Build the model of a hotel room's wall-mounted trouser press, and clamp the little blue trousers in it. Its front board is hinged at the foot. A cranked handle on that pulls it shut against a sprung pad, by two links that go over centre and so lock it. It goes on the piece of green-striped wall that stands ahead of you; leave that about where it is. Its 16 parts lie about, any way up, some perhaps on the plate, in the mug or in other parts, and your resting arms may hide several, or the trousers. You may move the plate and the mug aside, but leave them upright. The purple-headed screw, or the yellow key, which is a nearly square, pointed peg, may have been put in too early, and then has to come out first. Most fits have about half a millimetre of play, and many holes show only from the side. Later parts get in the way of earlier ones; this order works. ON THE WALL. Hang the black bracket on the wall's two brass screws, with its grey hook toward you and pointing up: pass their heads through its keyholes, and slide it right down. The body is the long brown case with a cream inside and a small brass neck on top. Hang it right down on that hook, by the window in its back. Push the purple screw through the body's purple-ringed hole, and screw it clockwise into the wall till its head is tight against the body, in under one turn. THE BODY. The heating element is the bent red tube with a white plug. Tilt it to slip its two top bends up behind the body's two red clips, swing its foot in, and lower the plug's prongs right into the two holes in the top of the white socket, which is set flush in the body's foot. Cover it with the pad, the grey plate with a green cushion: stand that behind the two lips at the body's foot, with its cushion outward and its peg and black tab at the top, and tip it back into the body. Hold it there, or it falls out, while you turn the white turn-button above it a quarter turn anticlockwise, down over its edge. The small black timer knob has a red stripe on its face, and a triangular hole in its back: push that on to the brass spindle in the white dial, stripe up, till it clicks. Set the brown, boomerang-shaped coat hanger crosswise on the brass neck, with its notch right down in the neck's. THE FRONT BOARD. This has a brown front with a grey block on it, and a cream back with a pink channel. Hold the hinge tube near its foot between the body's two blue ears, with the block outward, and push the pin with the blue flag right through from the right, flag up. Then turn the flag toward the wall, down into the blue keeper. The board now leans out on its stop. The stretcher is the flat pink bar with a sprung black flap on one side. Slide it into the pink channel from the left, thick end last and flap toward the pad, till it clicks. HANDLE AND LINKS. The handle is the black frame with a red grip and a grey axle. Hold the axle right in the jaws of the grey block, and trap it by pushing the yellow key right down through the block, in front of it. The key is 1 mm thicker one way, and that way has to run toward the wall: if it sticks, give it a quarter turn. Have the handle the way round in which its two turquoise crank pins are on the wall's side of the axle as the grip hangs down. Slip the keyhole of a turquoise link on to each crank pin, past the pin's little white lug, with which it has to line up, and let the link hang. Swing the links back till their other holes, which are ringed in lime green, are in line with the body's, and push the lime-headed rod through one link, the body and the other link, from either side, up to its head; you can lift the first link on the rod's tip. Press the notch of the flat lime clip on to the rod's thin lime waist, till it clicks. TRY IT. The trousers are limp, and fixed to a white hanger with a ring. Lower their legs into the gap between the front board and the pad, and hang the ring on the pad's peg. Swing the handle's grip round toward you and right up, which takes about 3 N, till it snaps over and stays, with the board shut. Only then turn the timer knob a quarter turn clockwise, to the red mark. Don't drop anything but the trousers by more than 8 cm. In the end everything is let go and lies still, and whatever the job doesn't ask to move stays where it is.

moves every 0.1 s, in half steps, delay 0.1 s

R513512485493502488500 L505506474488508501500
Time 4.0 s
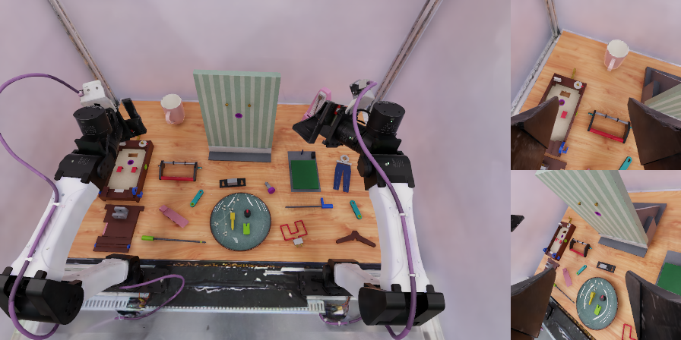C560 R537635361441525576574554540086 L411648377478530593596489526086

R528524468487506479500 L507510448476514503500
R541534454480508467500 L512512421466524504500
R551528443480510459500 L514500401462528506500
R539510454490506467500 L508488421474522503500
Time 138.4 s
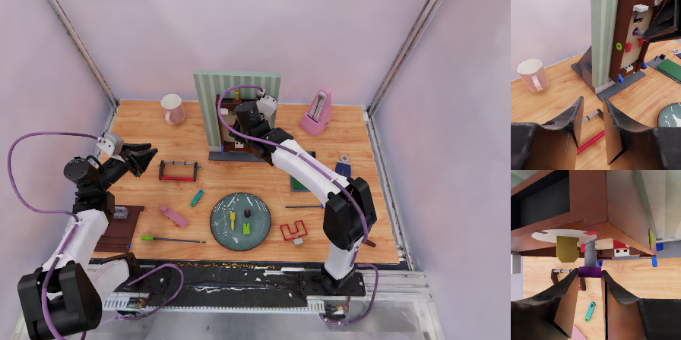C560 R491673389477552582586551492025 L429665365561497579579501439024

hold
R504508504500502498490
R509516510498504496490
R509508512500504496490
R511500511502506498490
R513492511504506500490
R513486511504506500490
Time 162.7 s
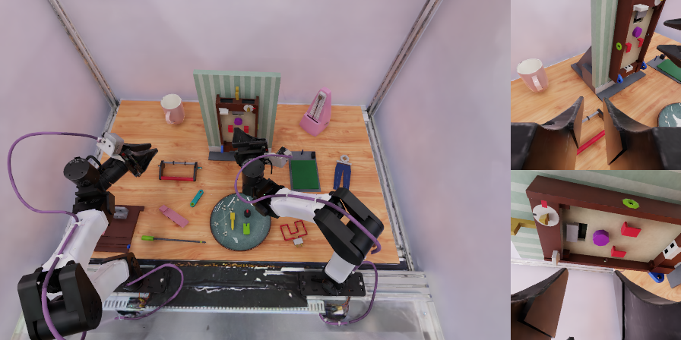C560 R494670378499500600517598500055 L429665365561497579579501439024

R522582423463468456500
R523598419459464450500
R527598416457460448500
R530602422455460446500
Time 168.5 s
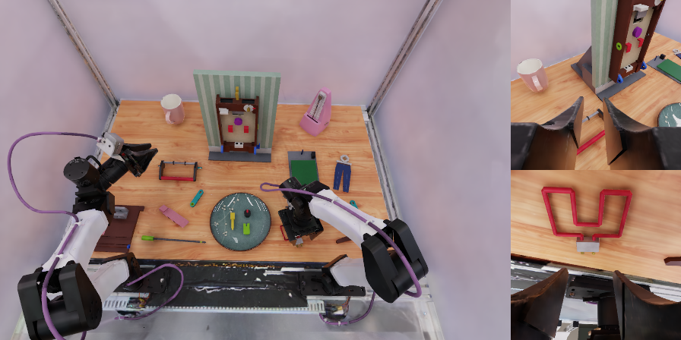C560 R544719311502600498595499530055 L429665365561497579579501439024

R491534517504504504500
R491524515504504504500
R491522515504504504500
R493522512504504504500
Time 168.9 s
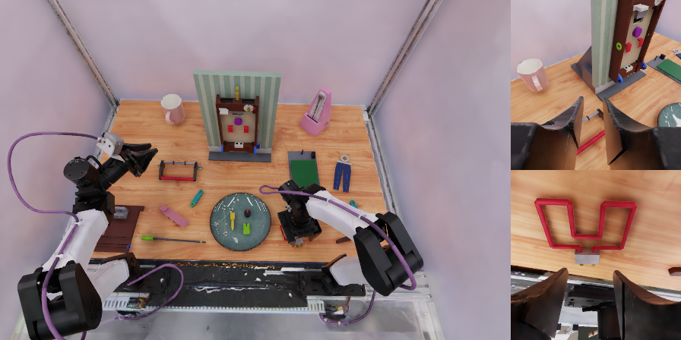C560 R544723311502600498595499530055 L429665365561497579579501439024

R495524510
R494526508
R495524510
R495518510
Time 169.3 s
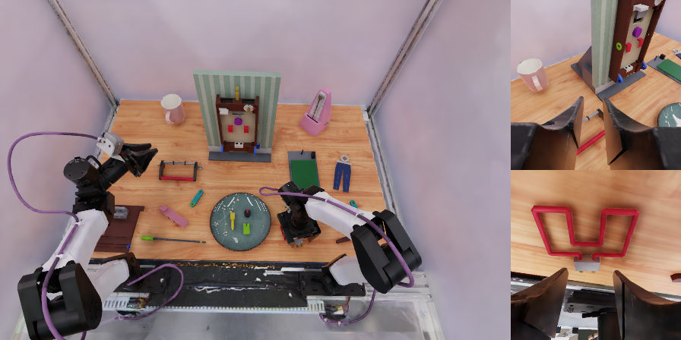C560 R544726311502600498595499530055 L429665365561497579579501439024

R493512510
R495508510
R494506508
R496506506
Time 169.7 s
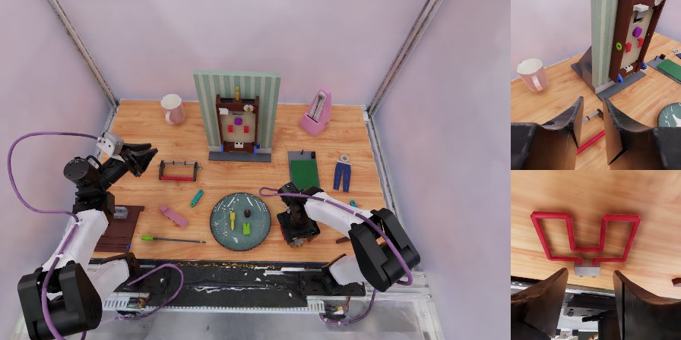C560 R543727312501600499595499530055 L429665365561497579579501439024

R496506506
R496506506
R498504504
hold
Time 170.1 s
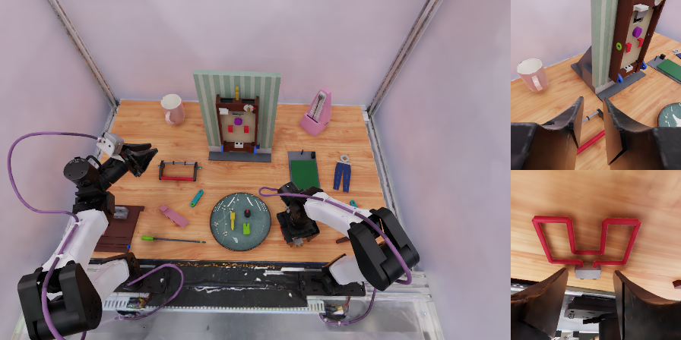C560 R543728312501600499596499529055 L429665365561497579579501439024

hold
hold
hold
R498500498498500500460
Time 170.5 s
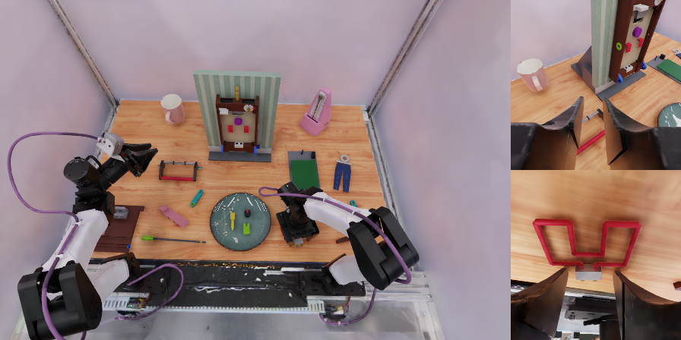C560 R543728313501600500596500529055 L429665365561497579579501439024

R500500498498500500460
R500500498498500500460
R498498498498500500472
R500498500498500500472
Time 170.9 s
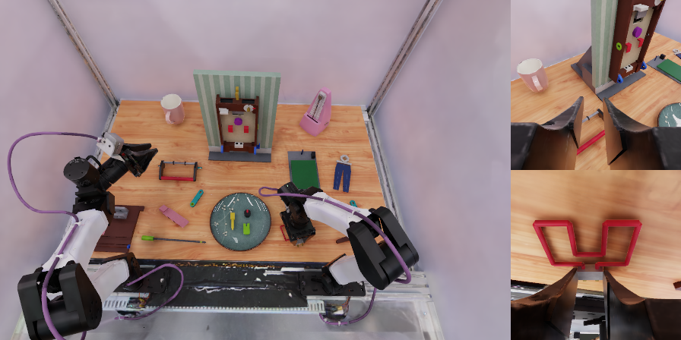C560 R543728313501600500596499529029 L429665365561497579579501439024

R500498500498500500472
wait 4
R500478500
R500456500
R500436500
R494420508
R494410508506500504490
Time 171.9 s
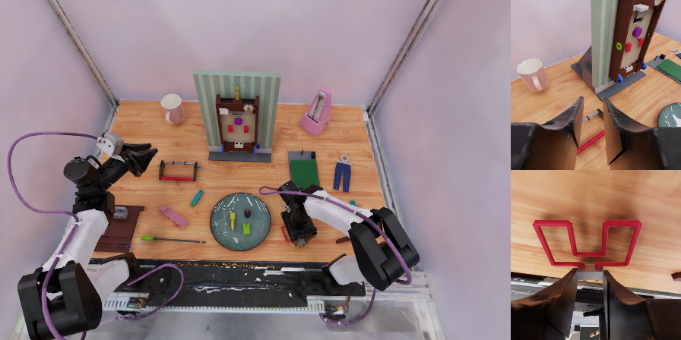C560 R543724312502600497596499529029 L429665365561497579579501439024

R498408502
R497408510508498500490
R491408521512498497490
R479422545522496497490
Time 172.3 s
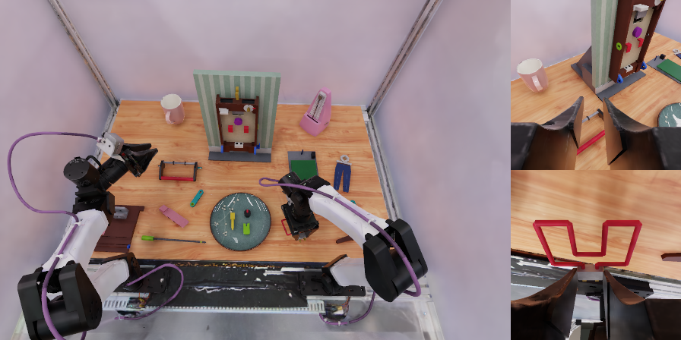C560 R542713314500600500596500528029 L429665365561497579579501439024

R472436566532498496490
R472454564534496494490
R466472574538498494490
R457482585544500495490
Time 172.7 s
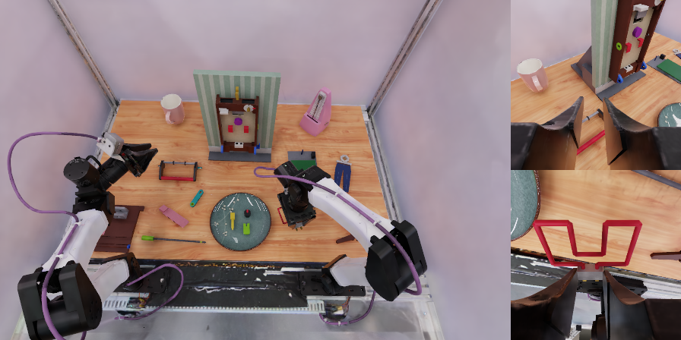C560 R538705320501600509596496529029 L429665365561497579579501439024

R457484585544500497490
R443484595550502501490
R438482604554504505490
R441482595552504505490
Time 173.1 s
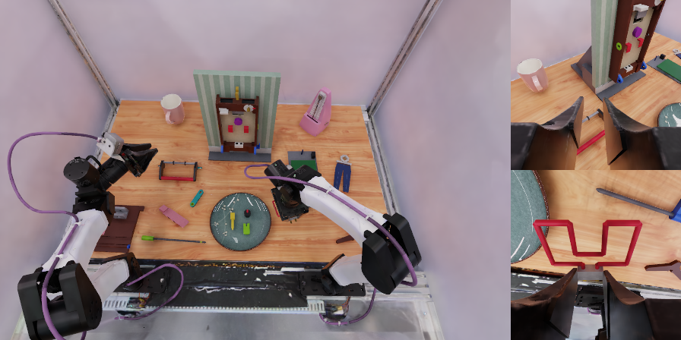C560 R534706327505598522595489529029 L429665365561497579579501439024

R434482600554504507490
R428480602559506509490
R433478594553506509490
R425476596555508511490
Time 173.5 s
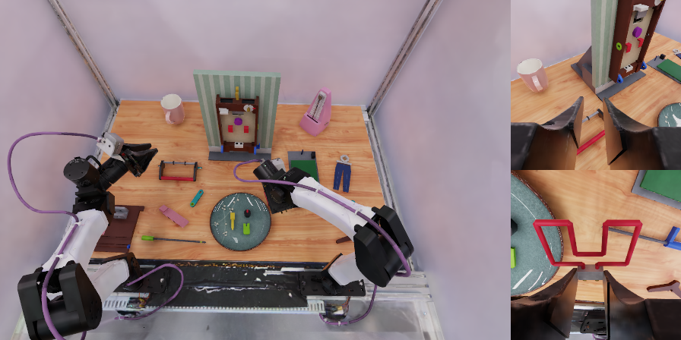C560 R527708337505592538595484527029 L429665365561497579579501439024

R423474599559510513490
R429470588553508513490
R421468591557510515490
R417464593559512519490
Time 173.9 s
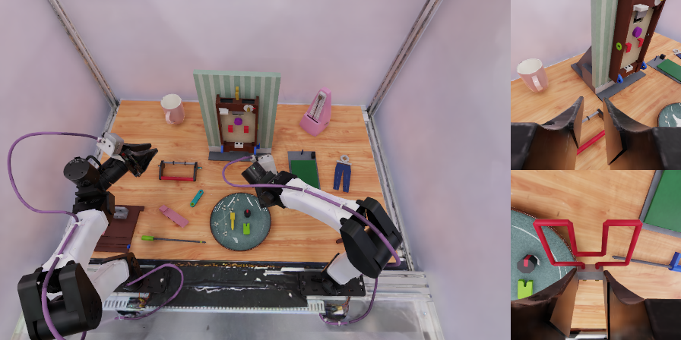C560 R519710345504585552596482523029 L429665365561497579579501439024

R427464582553512517490
R419460583555512519490
R417454587559514523490
R426452576553514521490
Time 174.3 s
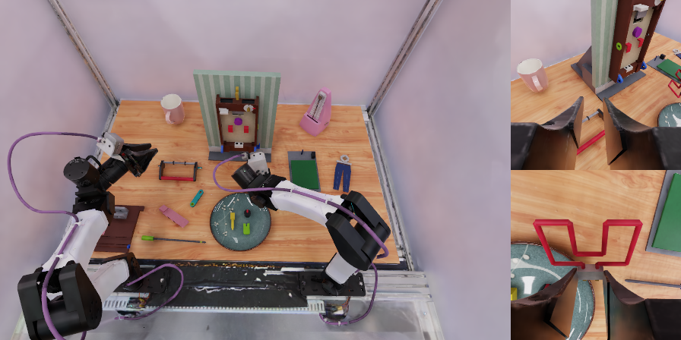C560 R512712353503576565597481517029 L429665365561497579579501439024

R418450581556514525490
R415444587558518527490
R422442579552516527490
R423440589552516527490
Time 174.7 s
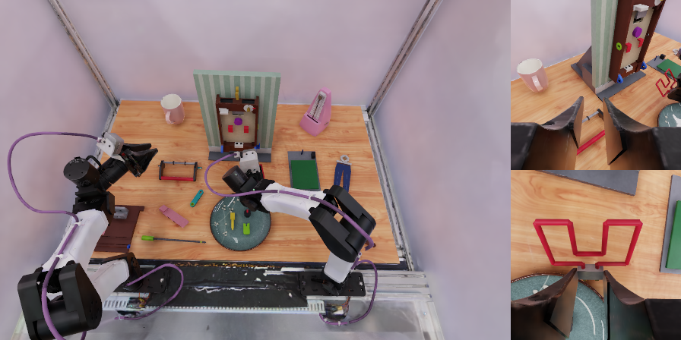C560 R504713360503564577598483510029 L429665365561497579579501439024

R431434594550516529490
R433432598550518529490
R443434595544514526490
R459434586537512520490
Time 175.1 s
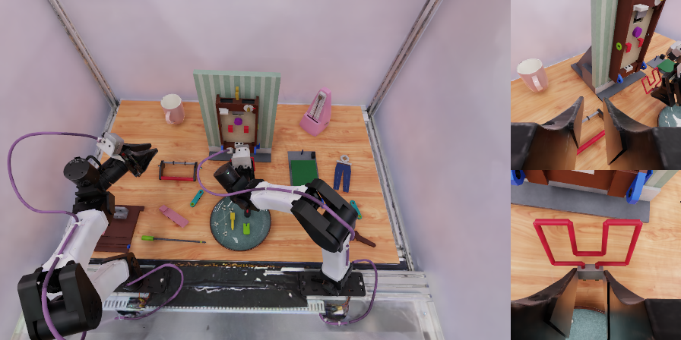C560 R495714370502553585599490504029 L429665365561497579579501439024

R469434580531510518490
R480434569527510514490
R485440561525510513490
R487444553521508509490
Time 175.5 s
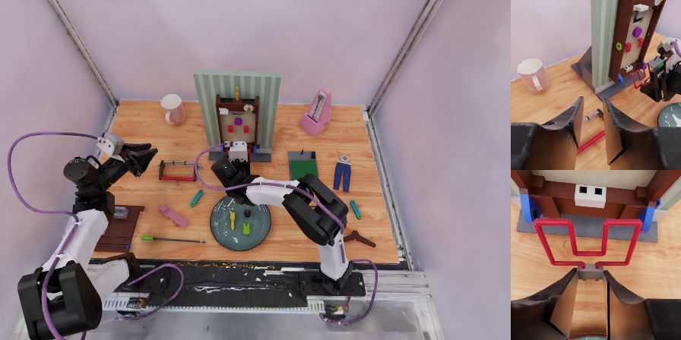C560 R492712377501547588600495501029 L429665365561497579579501439024

R487448549519506509490
R488448541518506507490
R490450539516504507490
R488452539516504507490
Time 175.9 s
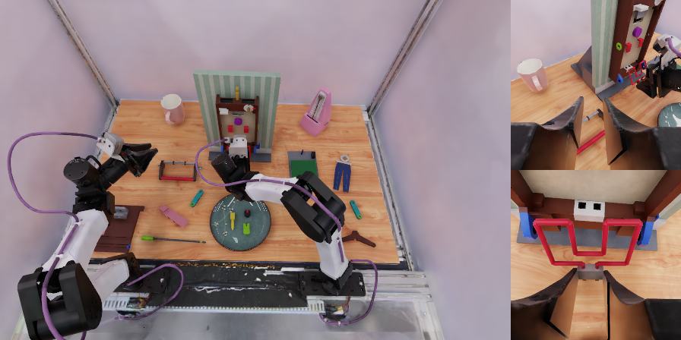C560 R492711381502546589600495500029 L429665365561497579579501439024

R486452543517504509490
R486452543517504509490
R486452537517502509490
R484452531517502509490
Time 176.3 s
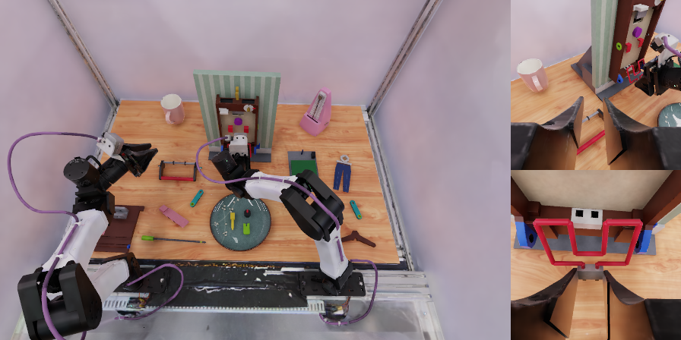C560 R492711383504546589600494499029 L429665365561497579579501439024

R482452527517500509490
R481452525515500511490
R481452525515502511490
R481452523515502511490
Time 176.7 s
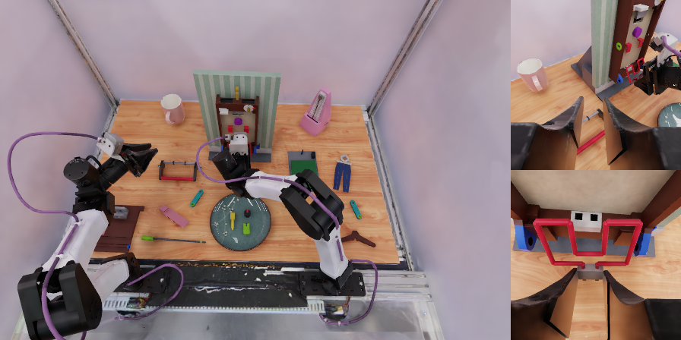C560 R492711384504545589600494499029 L429665365561497579579501439024

R483456521515502509490
R491468515510502505490
R498484506506502502490
R504490502
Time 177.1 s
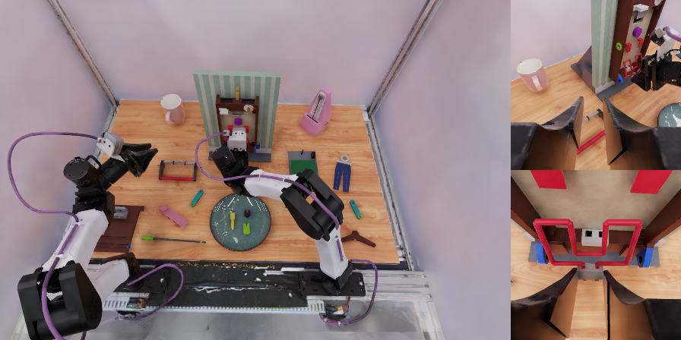C560 R490707387501541591600499499029 L429665365561497579579501439024

R504494500
R506496500
R504496500
hold
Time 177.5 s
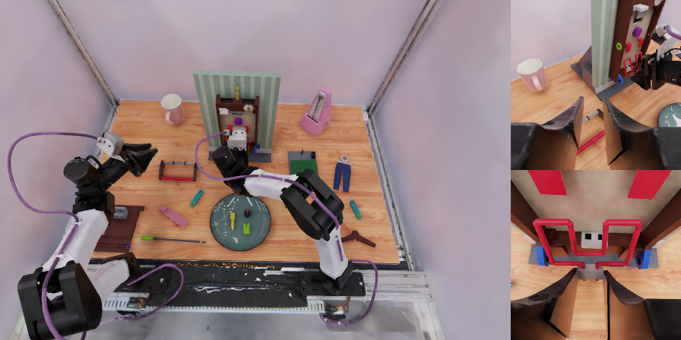C560 R490706387502540592600498498029 L429665365561497579579501439024

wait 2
R502500504
R503500510
R505502514500502500490
R505502518
R503506520
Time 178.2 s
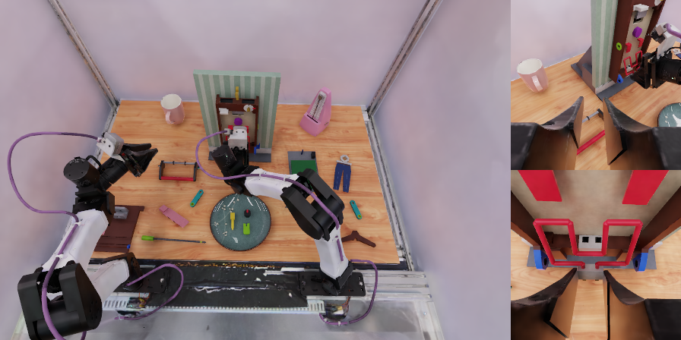C560 R491705388503539592600498497029 L429665365561497579579501439024

R503514520500502500490
R501518514
R498522508
R496520502
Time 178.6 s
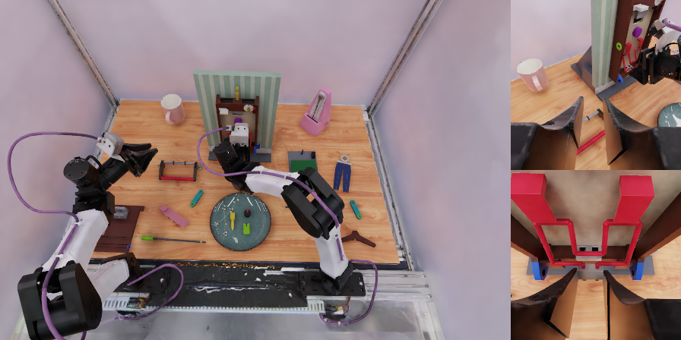C560 R492704390504538593600499496029 L429665365561497579579501439024

R496516502
R496516502
R496516502
R498510500
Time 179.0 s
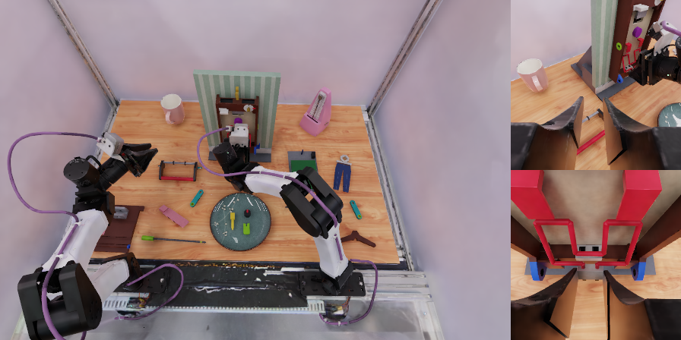C560 R491705391504538592600499496029 L429665365561497579579501439024

R498506500
R498508500
R498506500
R498500502504498500490
R496492502508498500490
R496486504510498499490
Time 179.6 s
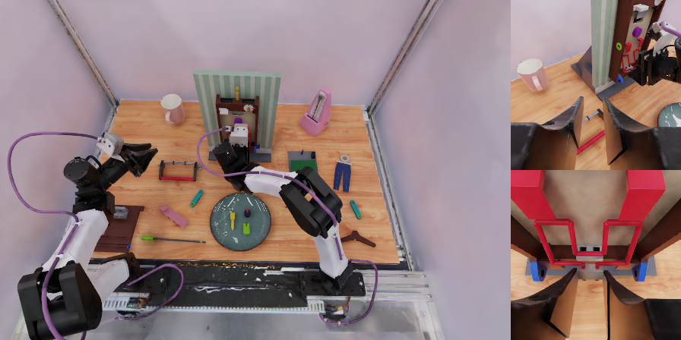C560 R491705391504537593600499496029 L429665365561497579579501439024

R500478502512498497490
R500474504516500499490
R502470504518500501490
R502466506520502503490
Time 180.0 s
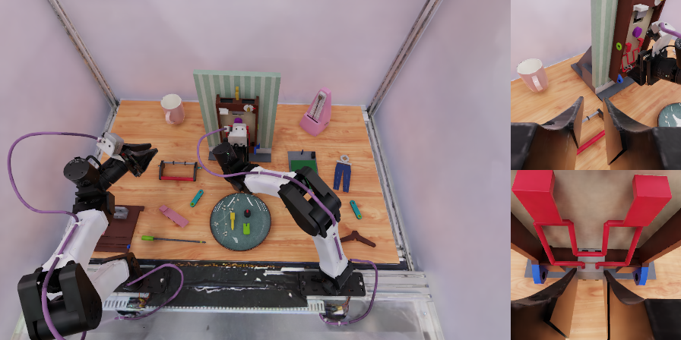C560 R491705392504535594600497497029 L429665365561497579579501439024

R502464506522502503490
R504464504522502503490
R508470502520502501490
R512476499518502501490
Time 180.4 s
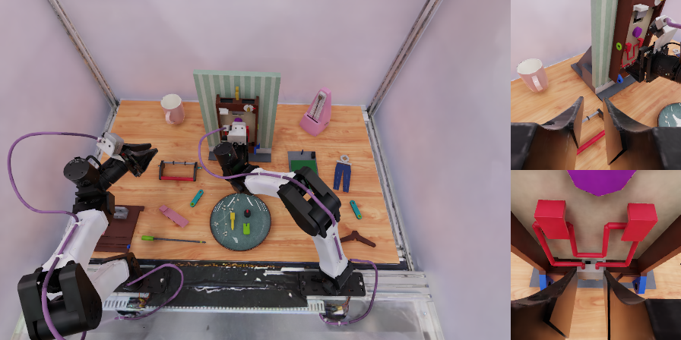C560 R490700394503526596600498497030 L429665365561497579579501439024

R512480497516502499490
R512488495512502499490
R512496491506502498490
R512496491
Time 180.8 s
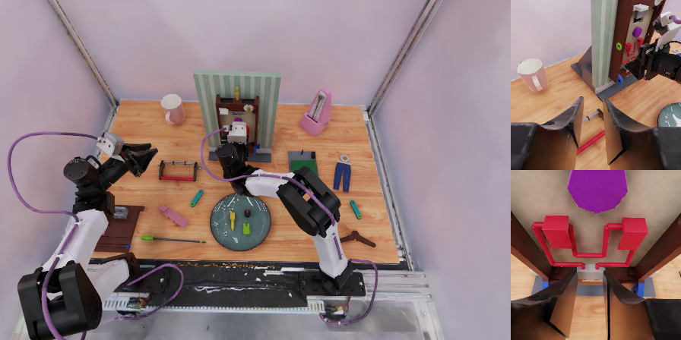C560 R490698395503520598600499497029 L429665365561497579579501439024

R512496491
R512496491
R512496491
R510494491
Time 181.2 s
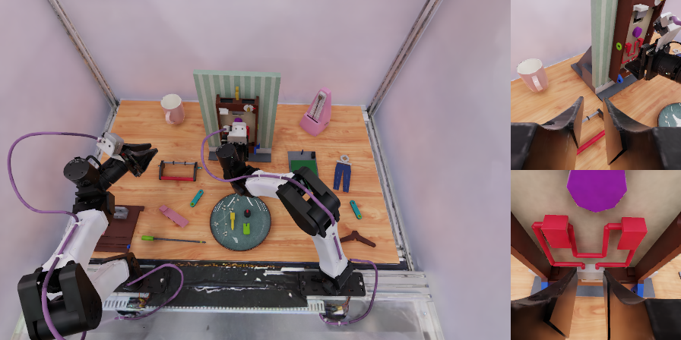C560 R490698395503519598600499497029 L429665365561497579579501439024

R508494492
R504494494
R500492494
R498490496
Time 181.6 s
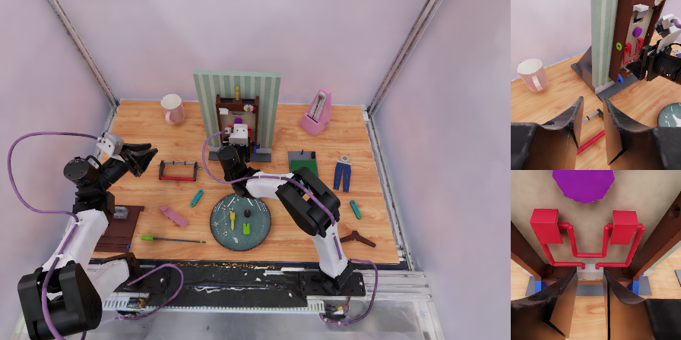C560 R492699395505519598600498495029 L429665365561497579579501439024

R498488496
R498492496
R496496498
R496496498
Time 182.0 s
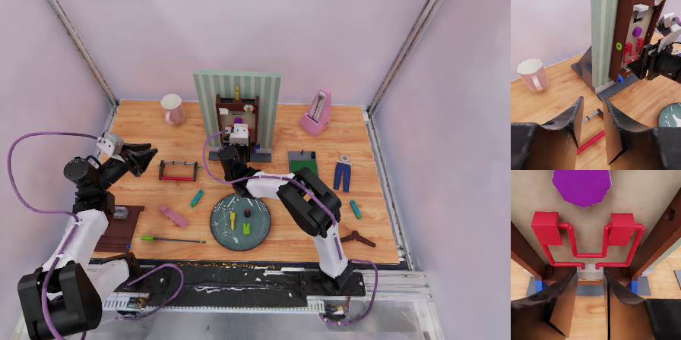C560 R492698394505518598600498495029 L429665365561497579579501439024

R496496498
R498496498
R498496500
R498496500
